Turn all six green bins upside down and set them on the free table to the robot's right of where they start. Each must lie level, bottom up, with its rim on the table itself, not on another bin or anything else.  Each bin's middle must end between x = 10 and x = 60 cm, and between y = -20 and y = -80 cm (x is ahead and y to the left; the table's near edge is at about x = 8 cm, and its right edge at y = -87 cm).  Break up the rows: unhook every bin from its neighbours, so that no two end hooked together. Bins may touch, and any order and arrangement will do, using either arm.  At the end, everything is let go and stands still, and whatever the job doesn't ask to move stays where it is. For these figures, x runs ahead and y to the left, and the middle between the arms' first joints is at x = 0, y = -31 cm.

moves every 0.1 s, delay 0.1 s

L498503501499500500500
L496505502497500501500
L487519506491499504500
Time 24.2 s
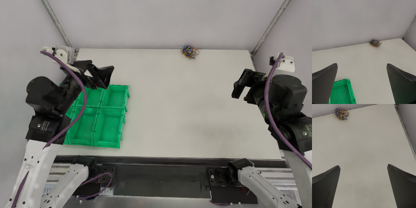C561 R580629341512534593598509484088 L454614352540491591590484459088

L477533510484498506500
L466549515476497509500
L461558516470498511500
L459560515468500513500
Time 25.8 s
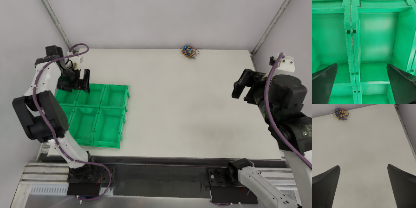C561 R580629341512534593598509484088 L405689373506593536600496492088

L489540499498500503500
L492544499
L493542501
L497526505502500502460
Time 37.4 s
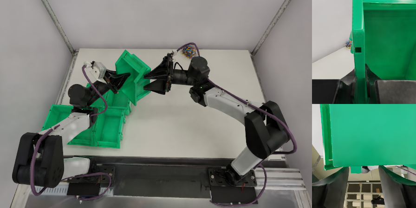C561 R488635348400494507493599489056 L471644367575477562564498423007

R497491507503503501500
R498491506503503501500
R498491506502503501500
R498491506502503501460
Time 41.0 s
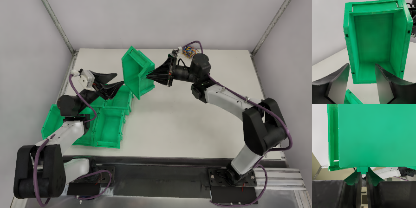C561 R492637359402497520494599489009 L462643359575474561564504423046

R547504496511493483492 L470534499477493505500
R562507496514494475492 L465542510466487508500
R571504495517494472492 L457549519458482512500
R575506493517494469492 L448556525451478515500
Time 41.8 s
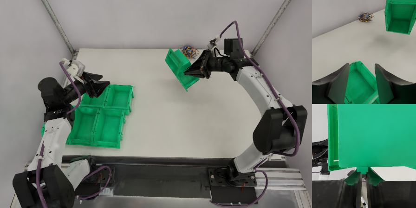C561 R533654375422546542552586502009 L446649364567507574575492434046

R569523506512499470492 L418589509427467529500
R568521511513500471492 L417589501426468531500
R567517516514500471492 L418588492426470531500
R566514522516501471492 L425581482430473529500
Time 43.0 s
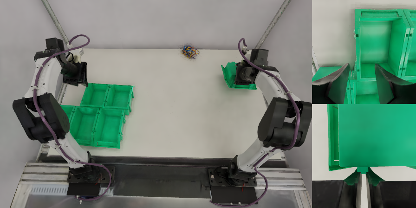C561 R600687387505577563600499494009 L410679377509590542600493493046

R497525524514494502492 L495510478488500502500
R493518524514494504492 L496509480489500502500
R491509524514494506492 L498507483491500501500
R490500522513494506492 L499504486494500500500
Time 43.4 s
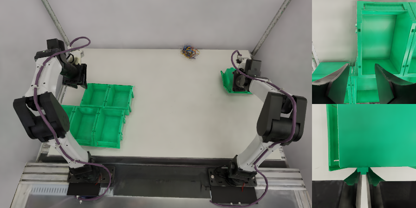C561 R602700388509575566600494494009 L409680374507593537600495494046

R488500517510494507492 L499502491496500500500
R487499513508494508492 L499501495
R487499511506494508492
R486498509505494508492
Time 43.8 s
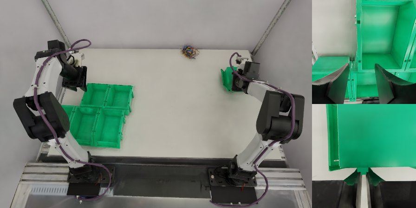C561 R603702391510571570600493493009 L409681371507595532600495494046

R486498508505494508492
R486497506504494508540
R486497506504494508540 L501500502
R485493502504493509538
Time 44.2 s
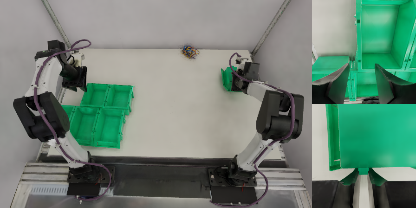C561 R603702391510571570599492493029 L410681371507595532600495494046

R485489499504493509507
R485474490505493509500
R484458484505493508500
R483433484506493508500
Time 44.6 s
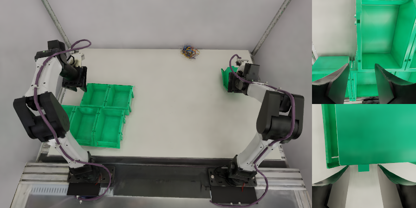C561 R604703388511572569599492492051 L410681371507595532600495494046

R483417488506493508500
R483427494505492509500
R483440498503492509500
R482466496501492509500
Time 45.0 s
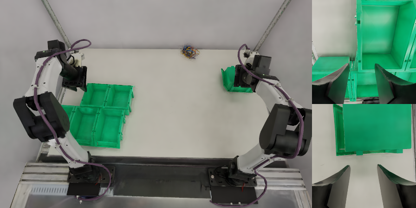C561 R604683386512568572599491491051 L409681371506594532600495493046

R481482495500492510500
R481487497501492509500
R482484501503492509500
R482482503505492509500
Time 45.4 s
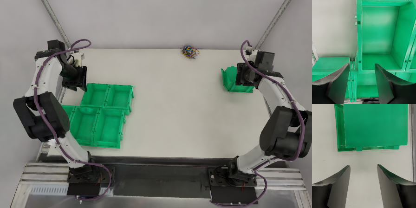C561 R604681384511571569599492492051 L409681372506594532600496493046

R483481505506493509500
R484481506506493508500
R485483505505494507500
R487489504504495506500
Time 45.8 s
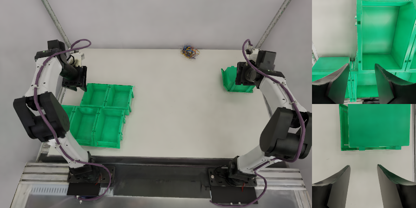C561 R603678384508570571600495494051 L409681372506594532600496493046

R490497502502496505500
R493503500500497504500
R496504500
R498504499
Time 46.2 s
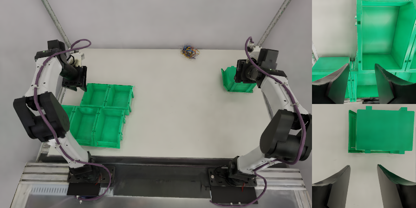C561 R600675385502568574600499499051 L409681372506594532600496493046

R500504499
R501504499
R501504499
R501504499
R501504499
R501504499
R501504499
R501504499
R501504499
R501504499 L499504501
R501504499 L499507502
R501504499 L499520502
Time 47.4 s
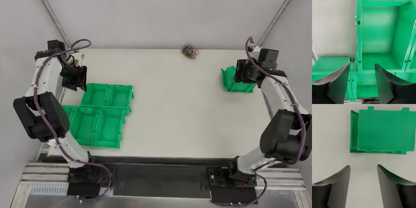C561 R600675385501568574600500499051 L409681372506594533600495493046

R501503499 L500534501
R501502500 L500547499499501499500
R501502500 L500551501
L499549505
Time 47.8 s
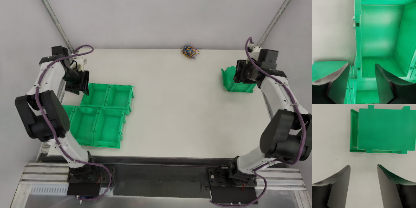C561 R600676385501568573600500499051 L410690371507595531600494493046

L498548507503501501500
L497539508503501501500
L497530507503501501500
L497517507503501501500
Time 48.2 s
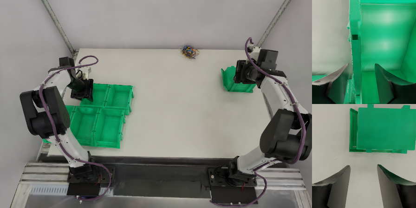C561 R600676385501568573600500499051 L410703370508595530600494493046

L498509505503501501500
L499505502
L499505499
L500505497499501500460
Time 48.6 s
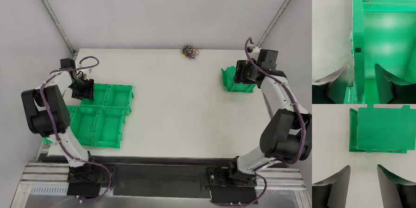C561 R600676385501568573600500499051 L410706373507594533600495493046

L500505496499501500460
L500505496498501500467
L500504497499501500494
L500504497499501500494
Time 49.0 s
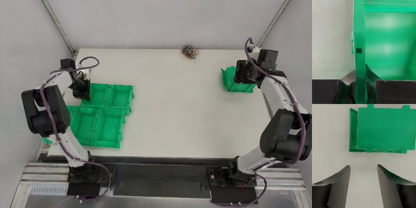C561 R600676385501568573600500499051 L410706373507594534600495493007

L500504497499501500494
L500500497
L500496497
R494497498499499503500 L500480497
R488495496498498506500 L500464497
R470487489495495514500 L500446497
R453479484493492521500 L499430500
R435468479491489529500 L499425502
R424462475490487534500 L500426499
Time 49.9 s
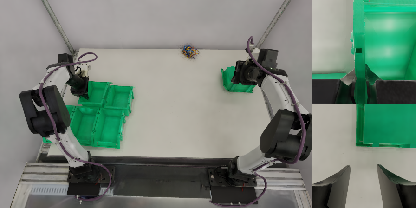C561 R595676382493572569600510500051 L410698373508595530599494492007

R415460469488486538500 L504429496504501500494
R413460465487485540500 L508431495506502498494
R413458462486485541500 L521427493513505494494
R413456461487485541500 L533422493521508491494
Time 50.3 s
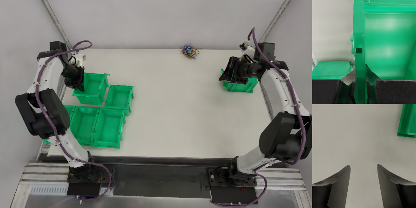C561 R575668376464572559591540507051 L410683373509594532599493491007

R414452461487485541500 L546417494530512487494
R414449461487485541500 L553415495536515485494
R416447461488485542500 L561424496538517482494
R418446460488485542500 L564432500538518481494
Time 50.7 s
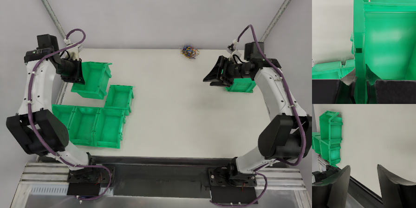C561 R553660368434561544571570508051 L420663370522582552597487480007

R420448461488485542500 L564446504539518480494
R422446464489485542500 L564454506541518480494
R423444466490485542500 L563462506542518479494
R426441467491485542500 L562461507545518479494
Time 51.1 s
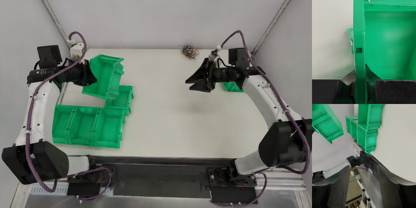C561 R529653358413539528541591501051 L437656367544558568590480460007

R433439470493486540500 L561456509547517479494
R440437472495487538500 L561452509549517479494
R455443477499489531500 L559447507550517479494
R467454481500491524500 L557444505551516479494
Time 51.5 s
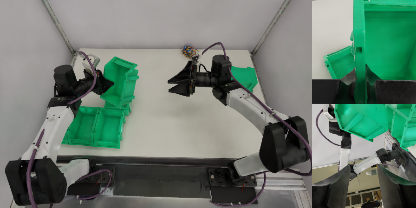C561 R510644351402511517510599491051 L454658367562527573578479441007

R482467488501494516500 L550445502547514480494
R493476493502497510500 L544449499543512482494
R497483494503498506500 L532452497534509485494
R497490495502498503500 L519451496528505488494
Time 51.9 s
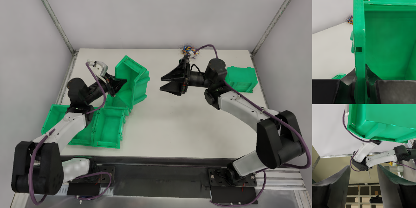C561 R504636348401496512495599490051 L468657368574497568567488427007

R497494495 L507450497522501491494
R497496496 L502458497516500493494
R498497497 L502471498510500495494
R498498497 L502478498506500496494
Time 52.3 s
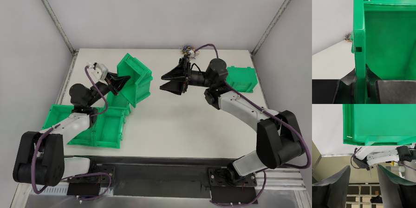C561 R504635348401494511493599491051 L471649368575482563564497423007

R498498497 L502481499505500496494
R499499498 L501484499504499497494
L500486500503499497494
L499489502502498498494
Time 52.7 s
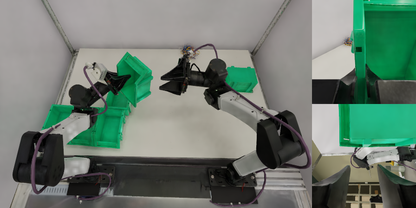C561 R503634347401494511493599491051 L472647367576479562563498422007

L498491502
L499492502
L499493501
L500495501
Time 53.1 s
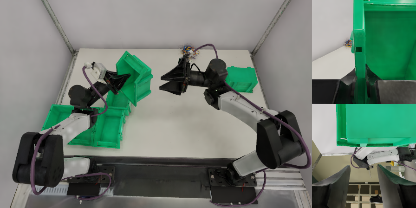C561 R503634347401494511493599491051 L471645367574477563564497423007

L500497501
L500498502
hold
hold
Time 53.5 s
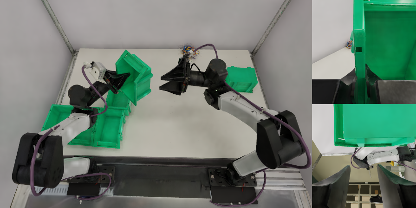C561 R503634347401494511493599491051 L471644367574476563564498423007

L500503501
L500504500
L500503500
L500503500
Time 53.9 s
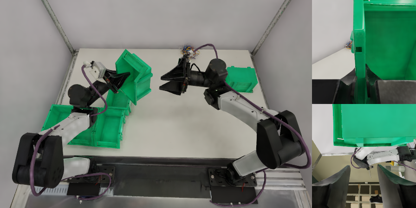C561 R503634347401494511493599491051 L471644367574476563564498423007

L500503500
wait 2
R493498502
R487497504
R475497507499500501500
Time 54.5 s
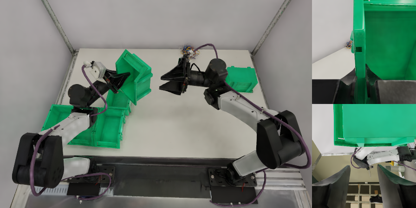C561 R503634347401493510493599492051 L471644367574476563564498423007

R466499510
R469503511497502500500
R477502511497503500500
R485501510498504500500
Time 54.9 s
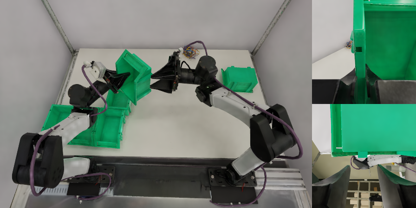C561 R494633347400493506492599492051 L471644367574476563564498423007

R488500509498504500500
R487501507498503500500
R487502507498503500500
R489503507498503499500
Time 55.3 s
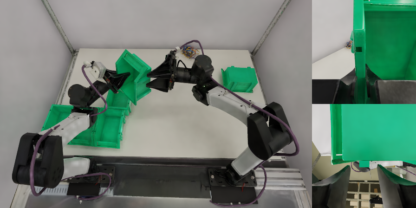C561 R491632348401492507492599493051 L471644367574476563564498423007

R491503507498503499500
R493503506498503499500
R495503506498503499500
R496504506498503499500
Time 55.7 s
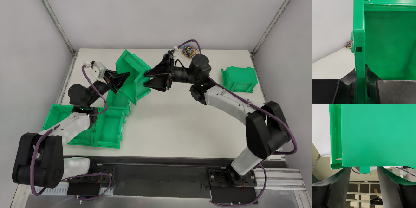C561 R489632349401492507492599492051 L471644368574477563564498423007

R497504506498503499500
R497504505498503500460
R497504505498502500460
R497503504499502500460
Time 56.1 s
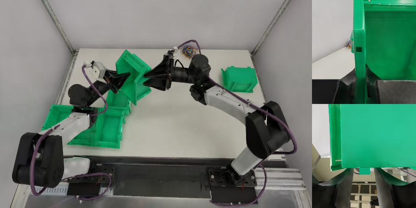C561 R488632349401493508492599492027 L471644368574477563564498423007

R498502504499502500486
R499501503499502500492
R499501503499502500492
R499501503499502500492
R499501503
R499501503
R499501503
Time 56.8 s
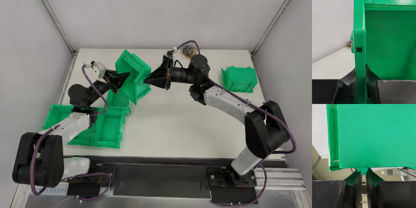C561 R488632349401493508492599491009 L471644368574477563565498424007

R500501503
R500501503
R500501503
R500501503
R500500503
R500500502 L501499499
R500500503 L501499499
R500500503 L501499499
R500500502 L501499499
R500500502 L501499499
R500500502 L501499498500501500540
R500500502 L501499498500501500540
R504500504 L496501495500501500533
